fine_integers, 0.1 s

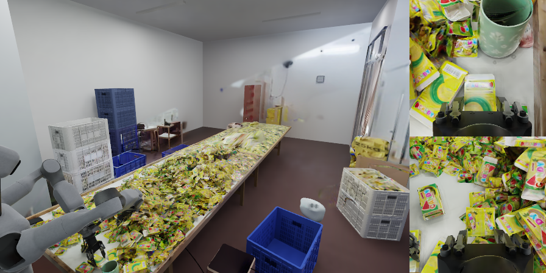R 540 -58 156, 0 54 -84, 100 0 0, 47. L 353 -98 30, 4 -33 -94, -99 -11 0, 55. Camera -165 -1129 1059, 83 50 -26, 52 -86 0
54012,-5805,15574,-18984,-19059,-5568,4650,35338,-9751,2967,21559,-19274,3747,5476

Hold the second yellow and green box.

54025,-5794,15603,-19004,-19047,-5555,80,35544,-9682,6009,21529,-19270,3812,1318
